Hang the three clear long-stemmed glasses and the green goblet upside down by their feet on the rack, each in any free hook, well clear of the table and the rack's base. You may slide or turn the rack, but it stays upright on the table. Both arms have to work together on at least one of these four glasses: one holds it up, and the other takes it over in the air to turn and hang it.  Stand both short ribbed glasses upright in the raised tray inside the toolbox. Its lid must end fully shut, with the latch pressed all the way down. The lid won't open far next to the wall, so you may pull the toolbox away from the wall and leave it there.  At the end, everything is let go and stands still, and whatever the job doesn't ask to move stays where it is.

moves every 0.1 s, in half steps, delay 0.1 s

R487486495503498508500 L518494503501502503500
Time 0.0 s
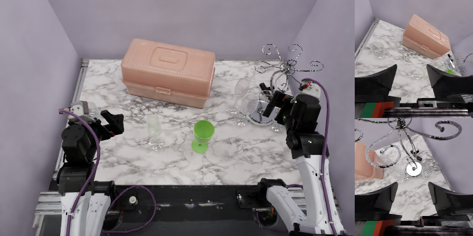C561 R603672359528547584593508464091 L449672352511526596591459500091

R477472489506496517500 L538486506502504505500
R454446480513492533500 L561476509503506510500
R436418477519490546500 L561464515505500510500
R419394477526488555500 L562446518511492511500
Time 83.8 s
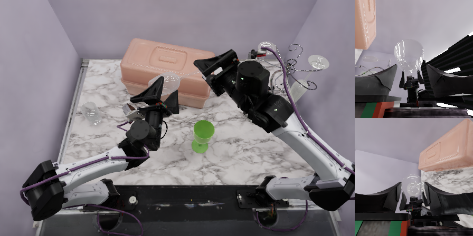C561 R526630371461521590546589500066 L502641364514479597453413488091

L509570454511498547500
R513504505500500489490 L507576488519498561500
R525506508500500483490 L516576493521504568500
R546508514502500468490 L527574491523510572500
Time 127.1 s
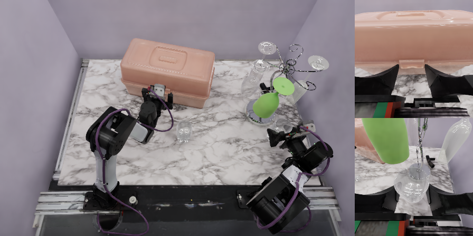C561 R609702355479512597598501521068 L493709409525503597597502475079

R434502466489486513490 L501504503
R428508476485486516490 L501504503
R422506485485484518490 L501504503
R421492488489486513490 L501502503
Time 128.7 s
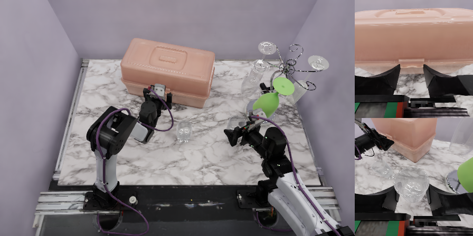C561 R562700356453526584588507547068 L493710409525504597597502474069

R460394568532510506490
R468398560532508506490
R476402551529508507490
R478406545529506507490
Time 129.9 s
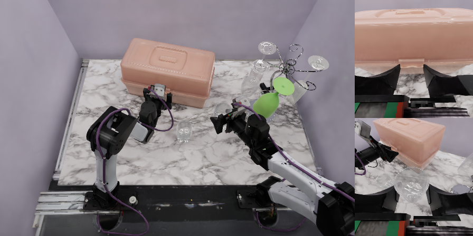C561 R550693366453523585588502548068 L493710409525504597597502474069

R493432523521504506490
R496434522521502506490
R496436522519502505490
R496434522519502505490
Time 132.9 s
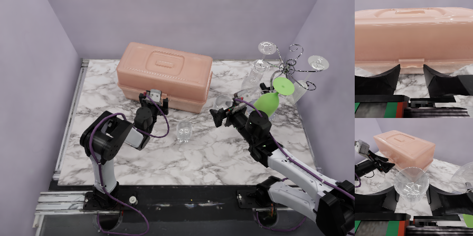C561 R548684370454514588588500547068 L489710401526507596596502474069

L476500446469498507490
L481500456467498508490
L483498461467498508490
L488498471462498509490
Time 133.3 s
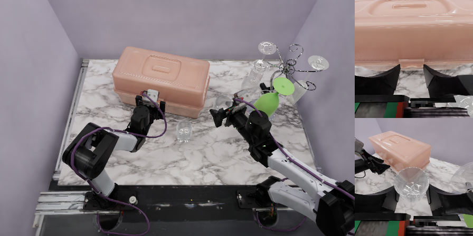C561 R548684370454514588588501547068 L485710393525521594596501474069

L494498483460498510490
L497498490455500510490
L499498491454500512490
L497498490453500511490
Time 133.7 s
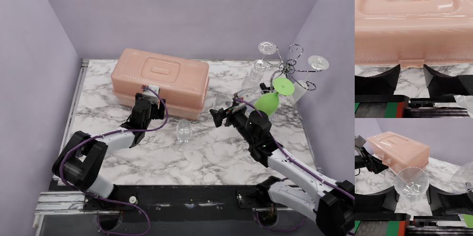C561 R548684370454514588588501547068 L485711391524539589596501474069

L496498488453500511490
L495496485453498511490
L496494488454498512490
L496494488457498511490
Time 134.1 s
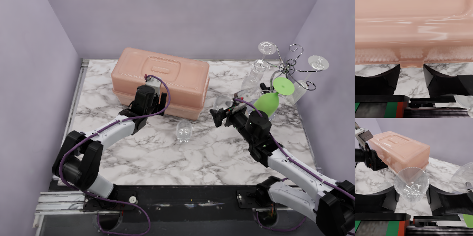C561 R548684370454514588588501547068 L485709391522557579596501473069

L495496485459498512490
L494488483464498510490
L494478483472498506490
L495484481481498505490
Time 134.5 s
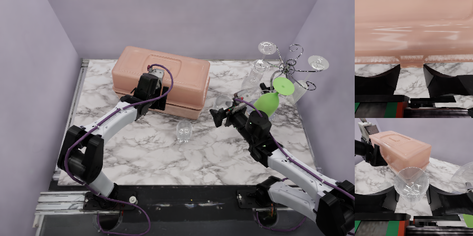C561 R548684370454514588588501547068 L485706391519569570596501473069

L493494480486498503490
L493506480488498504490
L493508480488498504490
L491508479488498504490
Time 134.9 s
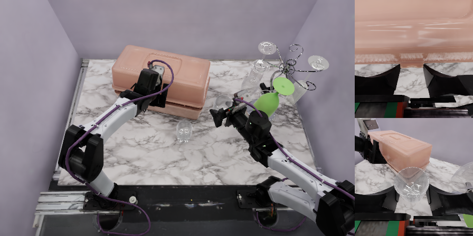C561 R548684370454514588588501547068 L485704392519570568596501473069

L493508480488498504490
L493510480488498504490
L491512479488498504490
L493516480488498504490
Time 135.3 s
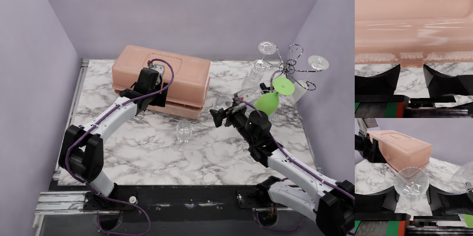C561 R548684370454514588588501547068 L485702392519571568596501473069

L493516480490498503490
L494516483490498503490
L494512487493498502490
L495510491
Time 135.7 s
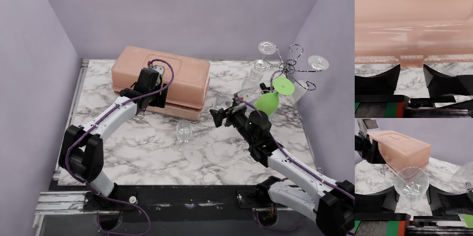C561 R548684370454514588588501547068 L484703390518573566596500473069

L496506494
L499504497
hold
hold
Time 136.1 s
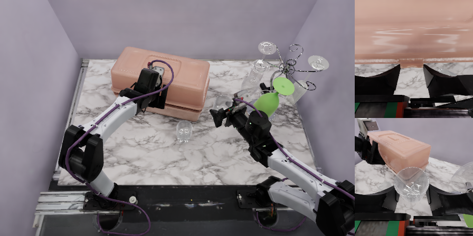C561 R548684370454514588588501547068 L484704389518575564596500473069

hold
L500480504507498498490
L501460509514498497490
L502434518522498494490
L502408527531498493490
L504384538539498489490
L509364549546498488490
L512352563551496486490
L517346571555498485490
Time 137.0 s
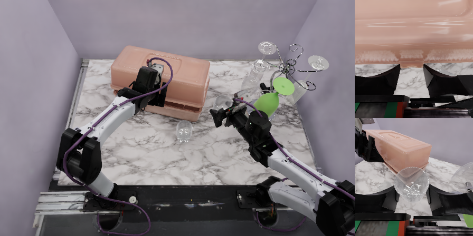C561 R548684370454514588588501547068 L484699390519571568596501473069

L517366567550498487490
R479494509498502499490 L519364576553498486490
R458490520496504499490 L521358583557498486490
R462488520 L521368579553498484490
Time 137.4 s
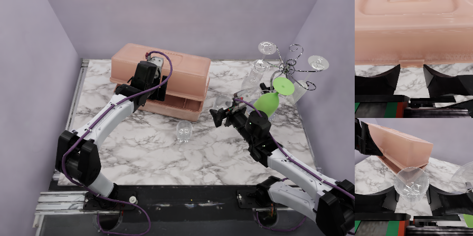C561 R548685370454515588589500546068 L485690394520565573596501473069

R448464529502508501490 L521372583553498486490
R443446536506514502490 L522384582548498487490
R425440544503516503490 L522392582543498489490
R442450533503512503490 L519408572539498489490
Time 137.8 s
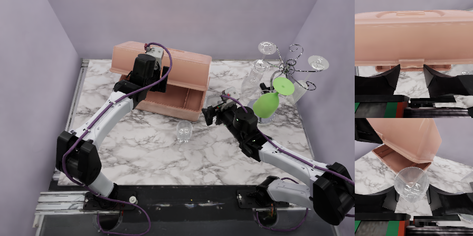C561 R538686373456520588589499545068 L487681400522556580596501473069

R449456532503516503490 L518406576536500490490
R447464531501520503490 L519404578533500492490
R428462536501522503490 L520396587533500492490
R437468525501516503490 L517404578533500492490
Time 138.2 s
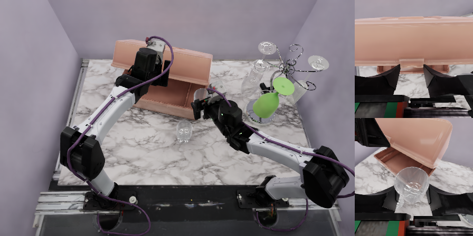C561 R528683378461520590591499540068 L489676405522554581596500473069

R443472520501520503490 L514410574531500493490
R445474519502524501490 L515416572528500494490
R427470523502526501490 L515412581528500494490
R438476515502520501490 L514420574528500494490
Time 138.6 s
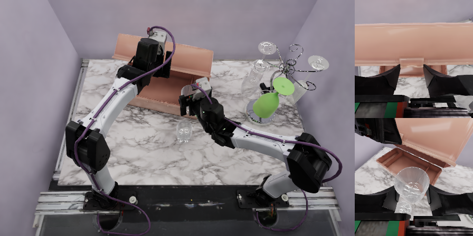C561 R516682381466519592594499535068 L491671411523552583596500474069

R445484513500522500490 L513428572526500495490
R448490512500526500490 L513436572523500496490
R428488513502528501490 L514434579523500496490
R440492504503522499490 L512442569523500496490
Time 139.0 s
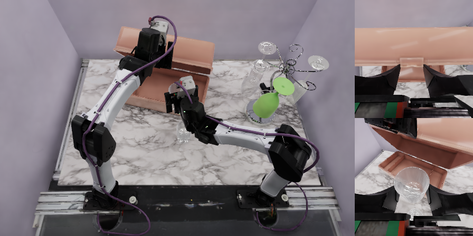C561 R504681383474518595596499527068 L493665418523549584597500474069

R447500498503524499490 L510452562519500497490
R459498501503526499490 L508458557518500498490
R453492505504526500490 L510458558518500498490
R453494499504522500490 L509460555519500497490
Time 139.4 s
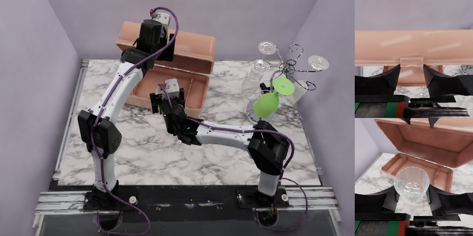C561 R493683384482516597598499518068 L494662424523548585597500474069

R467494496503518499490 L507466548516500498490
R477492498501518498490 L505470541516500498490
R483488500503516499490 L503472536516500498490
R486488499501514498490 L503474531516500498490
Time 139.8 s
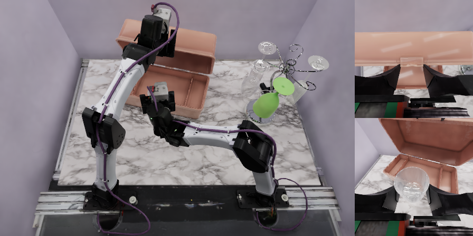C561 R486684384489514598599500511068 L495660427523547585597500474069

R487496495500512496490 L503474531516500498490
R487496495500510496490 L501474530516500498490
R484496496500510496490 L501474530516500498490
R485498494500508494490 L502476527516502498490
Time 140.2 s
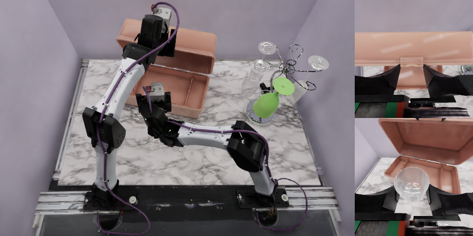C561 R484684384493512599600501507068 L495660427523547585597500474069

R489496496500508494490 L501476524516502498490
R496496494498506493490 L500478522513500499490
R500490496500504496490 L500480517512500498490
R501486496 L498484510509500499490
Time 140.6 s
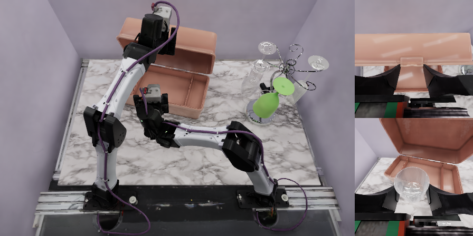C561 R482686384495512599600500505068 L496659430523544587597500474069

R500486496 L498486506
R500486496 L497488501
R500488496 L496490499
R500494496 L494490498
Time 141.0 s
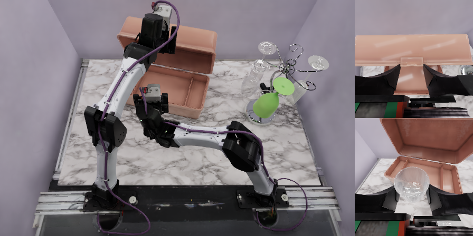C561 R482684384496512599600501504068 L496659431524542588597500474069

R501500498498500495490 L495490496
R503502499 L495492496
L495492496
L497492497
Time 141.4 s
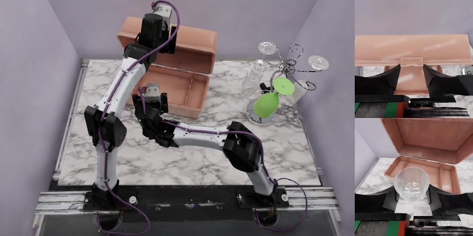C561 R482684383497512599600499503068 L496659431524542588597500474069

L497492497
L497492497
L497492497
L497492497
L497492497
L497494497
L497494497
L497494497
L497494497
L497494497
L497494497
L497494497
L497494497
L497494497
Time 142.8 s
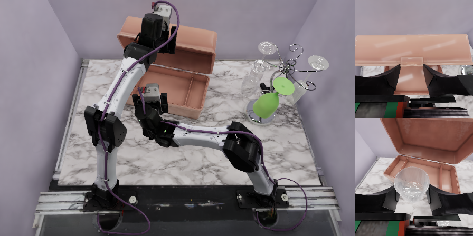C561 R482684383497513599600498504068 L496659431524542588596500474069

R499498523 L496494499
R497498546 L497494497
R495500573 L499494497
R493510594 L496494499
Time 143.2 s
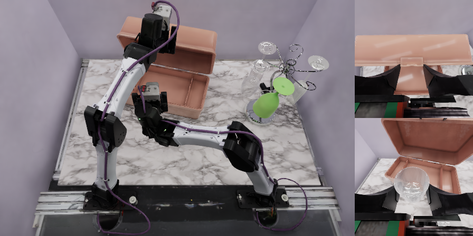C561 R481682385496512599600501504068 L496659431524542588596500474069

R496530576497498492490 L496494499
R492538574495496490490 L499496497
R487538572494494487490 L499494497
R481530559495494490490 L498496499
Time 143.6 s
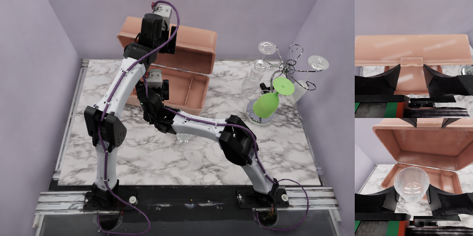C561 R483681398500510599600502500068 L496659431524542588596500474069

R481530565495492491490 L498496499
R492534576495494491490 L499494497
R493532566495496491490 L498496499
R495546567495496491490 L499496497
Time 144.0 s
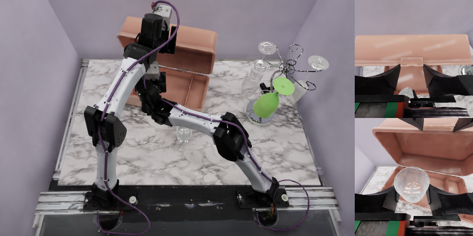C561 R480681408498510599600503502068 L496659431524542588596500474069

R494562564494496489490 L498496499
R487580549493494491490 L498496499
R489592532493494491490 L498496499
R496584516493494491490 L498496499
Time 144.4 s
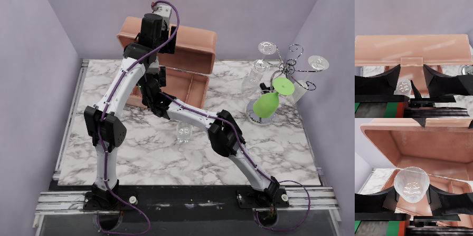C561 R480686417499511599600502501068 L496659431524542588596500474069

R495572507496496494490 L500496500
R496566505 L501496498
R498568506 L500496500
R498570506
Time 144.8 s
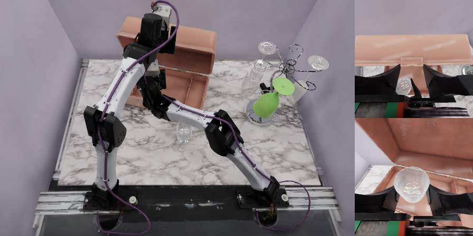C561 R479692418498512599600501502068 L496659431524542588597500474069

R499566504498496495490 L500496500
R499560504498496495490
R500556504
R499550504
